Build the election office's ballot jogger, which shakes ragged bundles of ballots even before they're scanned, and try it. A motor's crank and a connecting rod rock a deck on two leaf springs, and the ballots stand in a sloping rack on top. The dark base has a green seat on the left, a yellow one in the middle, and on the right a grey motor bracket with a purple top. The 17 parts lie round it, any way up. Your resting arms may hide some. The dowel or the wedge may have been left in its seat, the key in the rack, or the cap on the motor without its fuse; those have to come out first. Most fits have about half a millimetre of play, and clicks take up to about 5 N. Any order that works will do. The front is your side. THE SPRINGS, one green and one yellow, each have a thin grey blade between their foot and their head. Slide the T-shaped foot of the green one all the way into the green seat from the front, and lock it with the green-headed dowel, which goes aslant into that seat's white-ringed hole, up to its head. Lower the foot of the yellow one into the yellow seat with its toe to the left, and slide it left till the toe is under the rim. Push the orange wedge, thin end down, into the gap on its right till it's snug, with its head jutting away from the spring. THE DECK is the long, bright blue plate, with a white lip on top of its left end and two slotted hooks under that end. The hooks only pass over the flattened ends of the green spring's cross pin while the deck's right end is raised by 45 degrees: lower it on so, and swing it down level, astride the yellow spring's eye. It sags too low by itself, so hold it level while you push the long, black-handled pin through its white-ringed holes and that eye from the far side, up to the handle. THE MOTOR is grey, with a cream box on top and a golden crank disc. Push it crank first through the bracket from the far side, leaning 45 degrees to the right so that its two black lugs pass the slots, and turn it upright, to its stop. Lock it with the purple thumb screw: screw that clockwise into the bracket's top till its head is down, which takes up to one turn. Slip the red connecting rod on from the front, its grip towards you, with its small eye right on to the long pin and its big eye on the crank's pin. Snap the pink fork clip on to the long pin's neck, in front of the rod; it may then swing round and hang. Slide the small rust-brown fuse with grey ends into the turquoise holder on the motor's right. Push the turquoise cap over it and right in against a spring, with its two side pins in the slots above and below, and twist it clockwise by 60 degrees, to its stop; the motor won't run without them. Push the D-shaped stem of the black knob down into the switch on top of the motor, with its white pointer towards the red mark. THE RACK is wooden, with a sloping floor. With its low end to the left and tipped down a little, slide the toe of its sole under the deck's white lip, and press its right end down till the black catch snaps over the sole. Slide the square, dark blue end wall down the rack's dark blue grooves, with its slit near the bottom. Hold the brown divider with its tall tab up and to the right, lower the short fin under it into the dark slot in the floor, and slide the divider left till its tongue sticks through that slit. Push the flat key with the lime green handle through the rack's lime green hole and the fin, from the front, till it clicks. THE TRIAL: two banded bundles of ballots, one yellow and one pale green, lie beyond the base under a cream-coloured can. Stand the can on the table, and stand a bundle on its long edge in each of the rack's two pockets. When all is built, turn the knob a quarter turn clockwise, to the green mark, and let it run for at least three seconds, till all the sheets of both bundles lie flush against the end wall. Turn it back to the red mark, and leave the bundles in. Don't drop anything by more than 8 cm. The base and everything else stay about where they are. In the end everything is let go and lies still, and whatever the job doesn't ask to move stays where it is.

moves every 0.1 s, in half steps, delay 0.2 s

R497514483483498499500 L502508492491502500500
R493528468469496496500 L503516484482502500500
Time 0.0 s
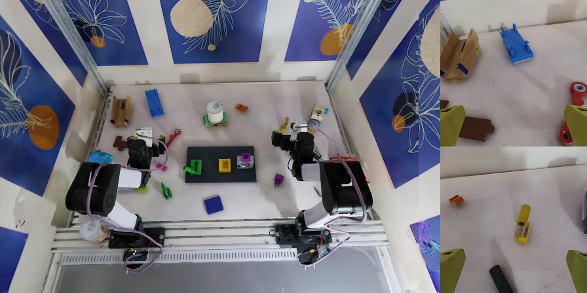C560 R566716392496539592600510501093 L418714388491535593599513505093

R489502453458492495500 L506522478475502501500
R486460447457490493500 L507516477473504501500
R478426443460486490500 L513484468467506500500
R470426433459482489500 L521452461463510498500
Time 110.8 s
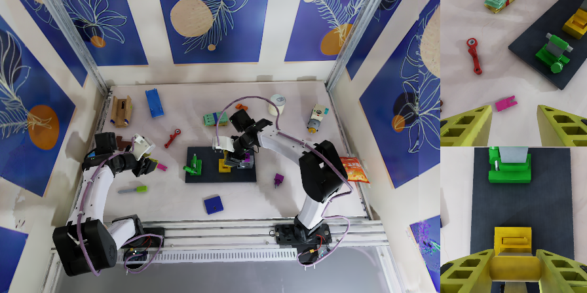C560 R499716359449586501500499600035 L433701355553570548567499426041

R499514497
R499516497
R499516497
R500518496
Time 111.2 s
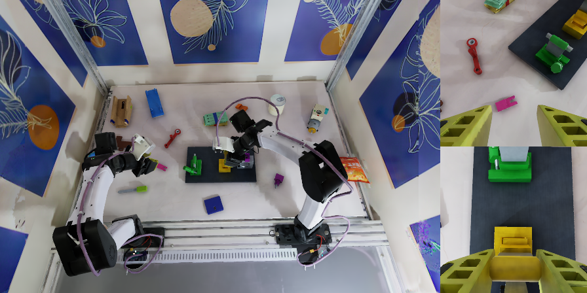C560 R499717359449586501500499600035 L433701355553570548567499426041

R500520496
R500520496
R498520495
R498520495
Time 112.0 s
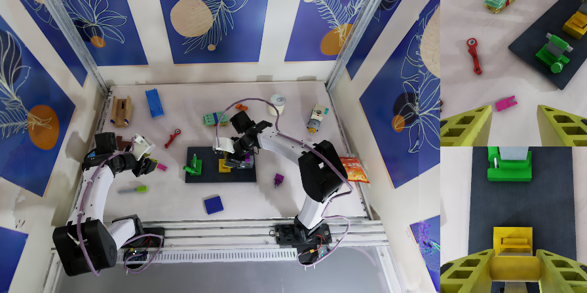C560 R499718359449586502500498600035 L433701355553570548567499426041

R501518494495500497490
R500516496495500497490
R500516496
R500514496
R500514496
R500514496
R502512496
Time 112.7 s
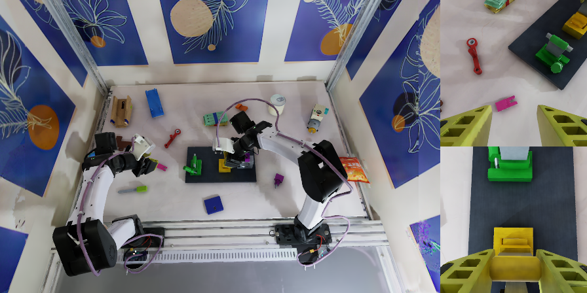C560 R499718359448586501500498600035 L433701355553570548567499426041

R502512496
R502512496
R502512496
R502512496
R502512496
R502512496
R503512495
R503512495
R503510495
R503508493
R503508493
R504508491
R504508491
R505508489
R505508489
R505508489
R505510489
R505512489
R504512491
R505514494
R506516492
R505516494
R505516494
R506516492
R506516492
R506516492
R506516492
R506516492
R506516492
R505516494
R506516492
R506516492
R506516492
R506516492
R506516492
R507514494
R507514494
R510512494496502498490
R510510494
R511508492
R511508492496502500490
R513508491
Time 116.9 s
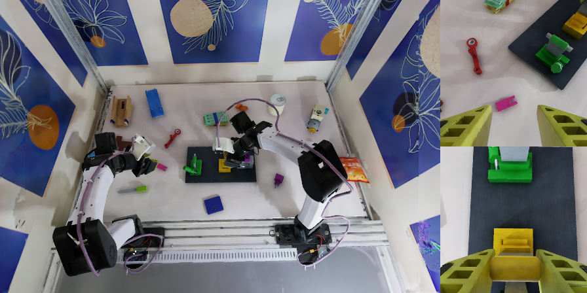C560 R499718359448585501500498600035 L433701355553570548567499426041

R513508491
R511510490
R512510488
R511510490
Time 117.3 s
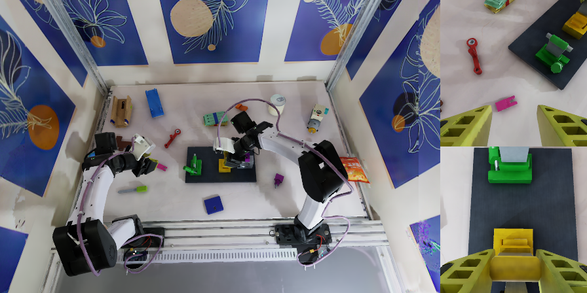C560 R499718359446584501500499600035 L433701355553570548567499426041

R511512490
R511514490
R511514492495500496490
R511516492495500496490
R511516492496500494490
R511516492496500494490
R511516492495500496490
R511516492495500496490
R511516492496500494490
R511516492496500494490
R511516492496500494490
R511516492495500496490
R511516492495500496490
R511516492496500494490
R511516492496500494490
R511516492495500496490
R511516492495500496490
R511516492496500494490
R511516490496500494490
R511514490496500494490
R509512491494500493490
R509508491494502493490
R508504493494502493490
R506500492494500493490
R505496494494500493490
R502492496496500494490
R502488496496500494490
R502484496495500496490
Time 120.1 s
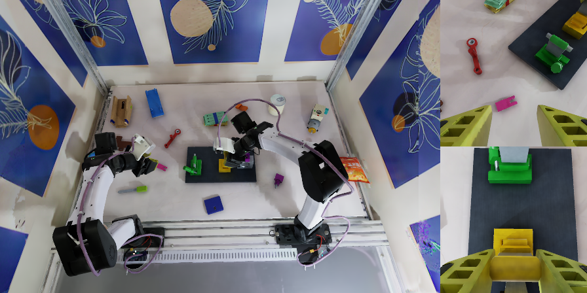C560 R499718359446584501500499600035 L433701355553570548567499426041

R504482495
R504478495
R504476495499502497490
R504474497
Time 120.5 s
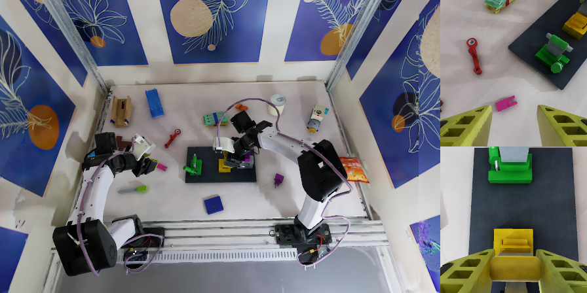C560 R499718359447585500500500600035 L433701355553570548567499426041

R502474501
R501474503
R501472503
R501472503
R501472503
R501474503
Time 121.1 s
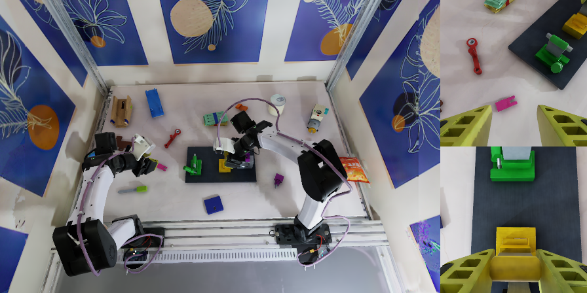C560 R499718359448585499500501600035 L433701355553570548567499426041

R498476504
R498480508505500503490
R498482508507500503490
R498484508507500503490
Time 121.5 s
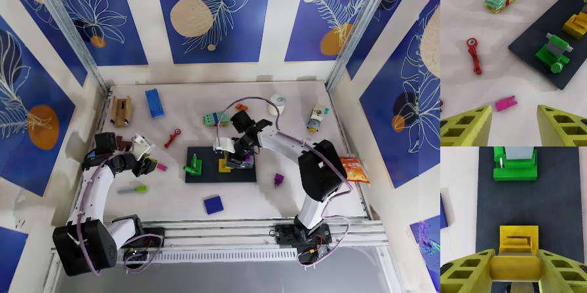C560 R499717358449586498500503600035 L433701355553570548567499426041

R498486508505500503490
R497488505
R498492504
R501496503
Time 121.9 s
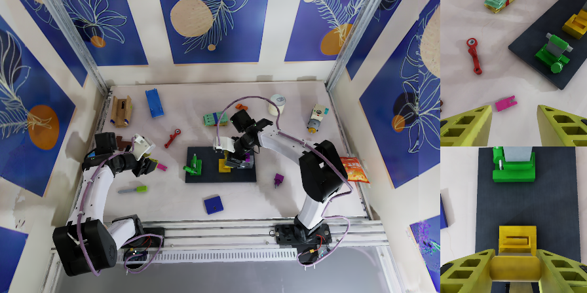C560 R499716358449586499501502600035 L433701355553570548567499426041

hold
hold
hold
hold
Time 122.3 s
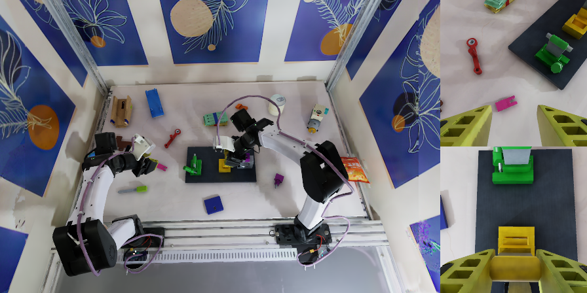C560 R499715359448586499501501600035 L433701355553570548567499426041

R499504502
R500506504502500501490
R501508503
R501512503
R501512503
R501510503
R501510503
R501512503
R501512503
R502510501
R502506501
R502504501
hold
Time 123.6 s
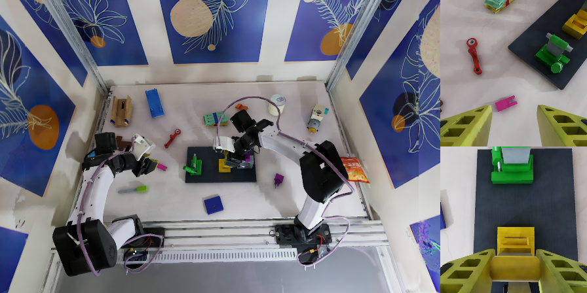C560 R499716359448585500501501600035 L433701355553570548567499426041

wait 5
R500502500
R502504501
R502504501
R502506501
R501506503
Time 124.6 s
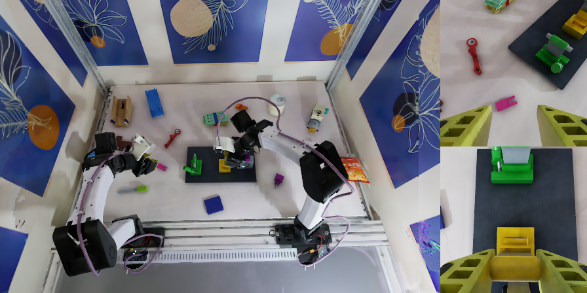C560 R499716359448585500500500600035 L433701355553570548567499426041

R501508503
R501508503
R501510503
R501510503
R501510503
R501510503
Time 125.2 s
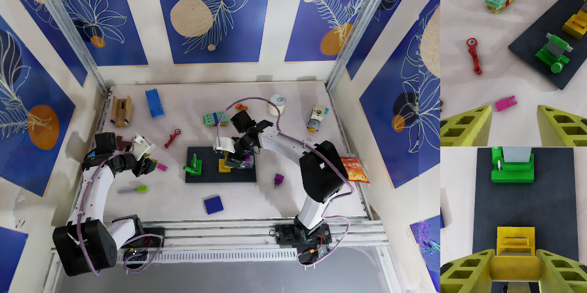C560 R499717359448585500500500600035 L433701355553570548567499426041

R501512503
R501512503
R501512503
R499512502
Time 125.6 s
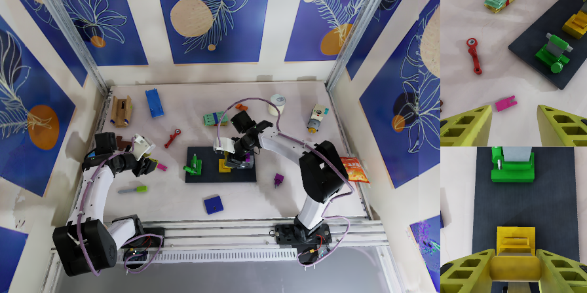C560 R499717359448585500500500600035 L433701355553570548567499426041

R498512504
R498514504
R499516502
R500518500
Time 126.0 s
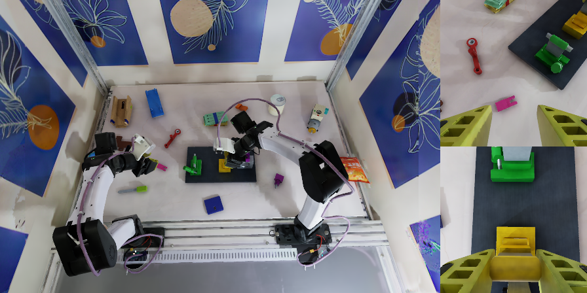C560 R499718359447585500500499600035 L433701355553570548567499426041

R500518500
R500516500
R500514500
R500514500
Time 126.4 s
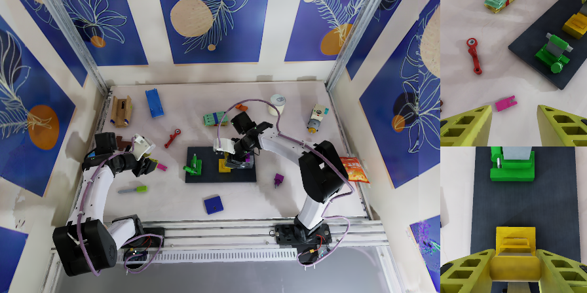C560 R499718359447585501500499600035 L433701355553570548567499426041

R500512500
R500512500
R500512500
R500512500
R500512500
R500508500
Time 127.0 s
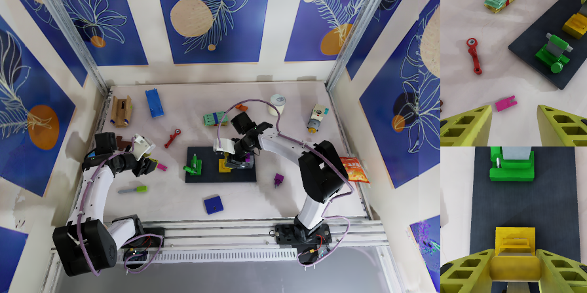C560 R499719359447585501500499600035 L433701355553570548567499426041

R503504499
R501502498
R501500498
hold
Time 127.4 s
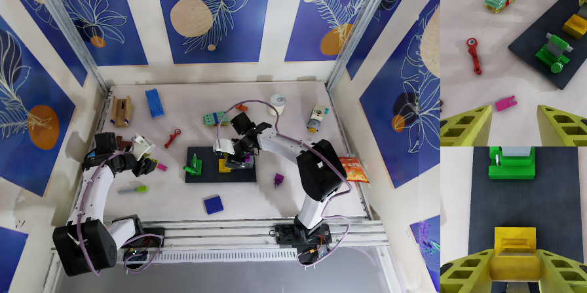C560 R499720359448585500500500600035 L433701355553570548567499426041

R500502500
R499502502
R497506501
R496510503
R496514500
R496514500
R494512499
R496510500
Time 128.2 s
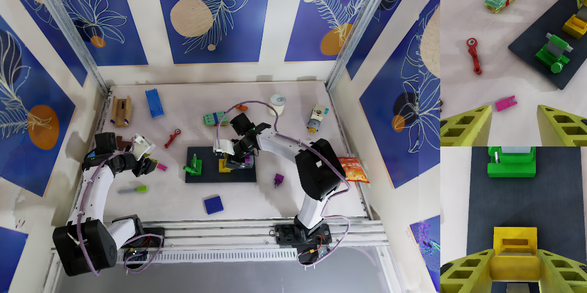C560 R499722359448585500500500600035 L433701355553570548567499426041

R494506499
R493504501
R487504498
R484502501
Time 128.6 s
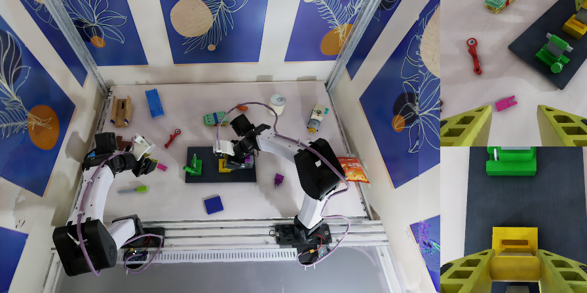C560 R499723359448585500500500600035 L433701355553570548567499426041

R478500500
R471496501500500504490
R468494502502498505490
R468490502503496508490
R474490503501496507490
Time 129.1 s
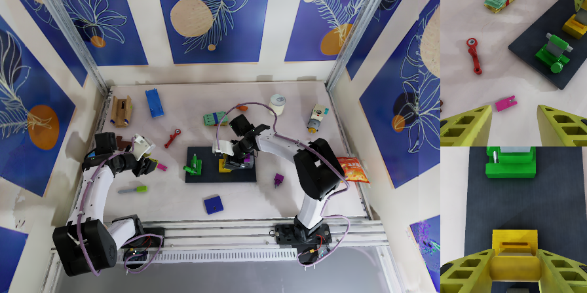C560 R498723359447585500500500600035 L433701355553570548567499426041

R477492502502498505490
R484496501501500503490
R488498501500500500490
R490500502
R492502503499502497490
R494502504
R494502504
R494502504
R494502504
R494502504
R495502502
R495502502
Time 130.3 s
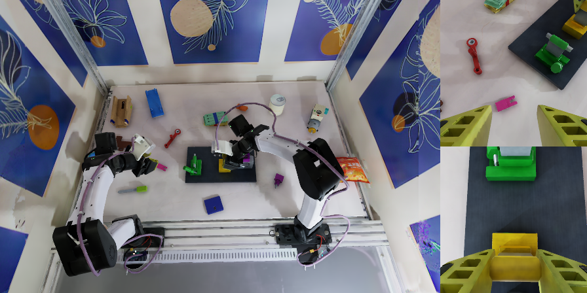C560 R497723359447585500500500600035 L433701355553570548567499426041

R495502502
R496502503
R496502503
R496502503
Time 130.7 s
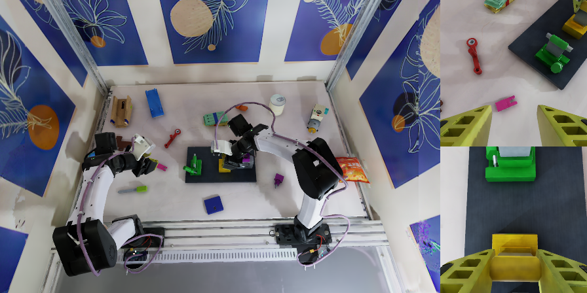C560 R497723359448585500501501600035 L433701355553570548567499426041

R496502503
R496502503
R496502503
R496502503
R496502503
R496502503
R499502502500500500526
R502502501500500500526
R505500498498500499524
R508486497
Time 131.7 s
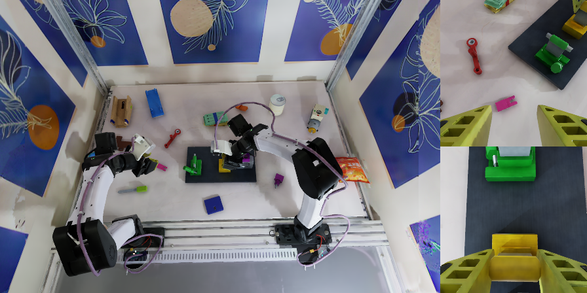C560 R497724359449586499501501600048 L433701355553570548567499426041

R513470495499498502500
R522460491
R532442493
R537426491
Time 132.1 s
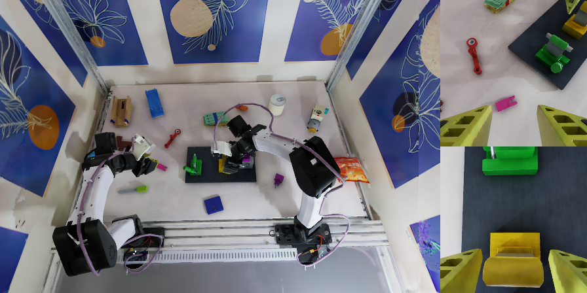C560 R497725359450587498501502600060 L433701355553570548567499426041

R535416501506498507500
R526414506509498509500
R518428500508496511500
R513444495506496507500
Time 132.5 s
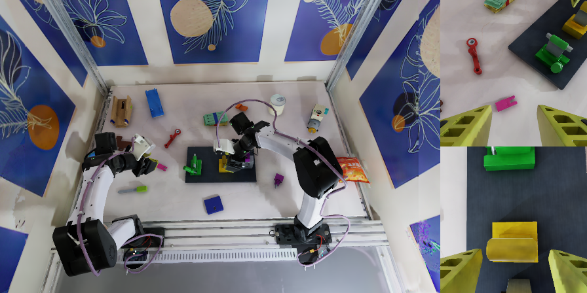C560 R501722360451587498503504600060 L433701355553570548567499426041

R513454491504496506500
R511454490504496506500
R510454494505496509500
R510454494505496509500
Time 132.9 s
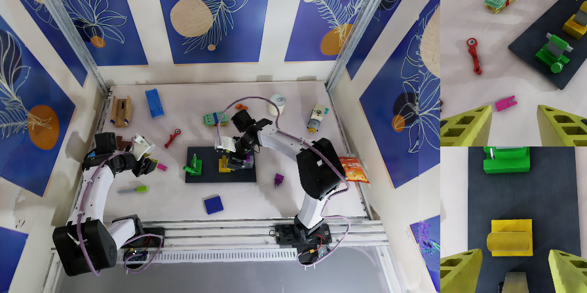C560 R501719360451587499503503600060 L433701355553570548567499426041

R507456494506496510500
R501468494503496508500
R498484495500496504500
R497498496
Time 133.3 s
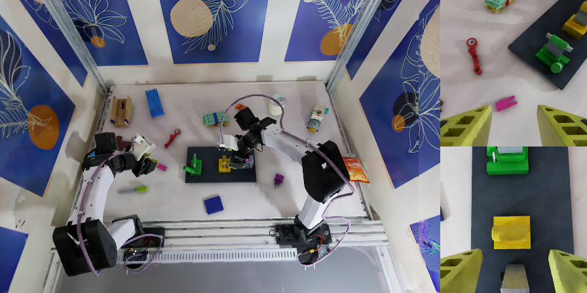C560 R503715360449586501502500600060 L433701355553570548567499426041

R499506497
R500506500
R500506500
R500506500
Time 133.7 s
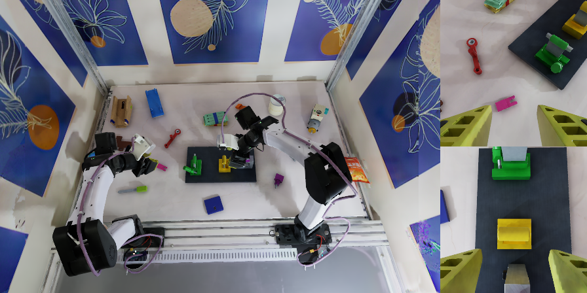C560 R503713359448585500501500600060 L433701355553570548567499426041

R500506500
R500506500
R500506500
R502506501
R500506500
R504496511499506502492
R508488520497510505492
R519466549498518513495
R524444571499526517500
R528426591500532522500
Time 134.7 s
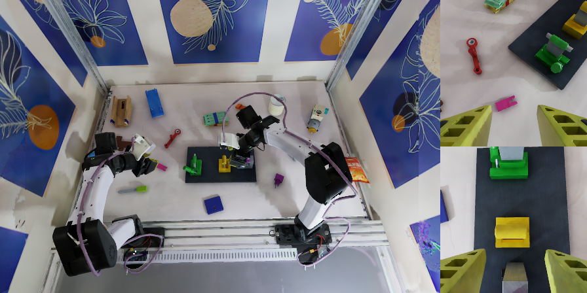C560 R504712361447585501503501600053 L433701355553570548567499426041

R530424596500534524500
R531428599500534524500
R531430603501534525500
R525442596505528522500
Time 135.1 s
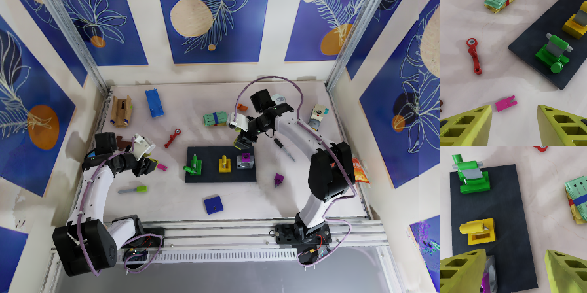C560 R510700377439578514519497598053 L433701355553570548567499426041

R520456589506524520500
R512466586510522520500
R510488591515520520500
R513504599518520522500
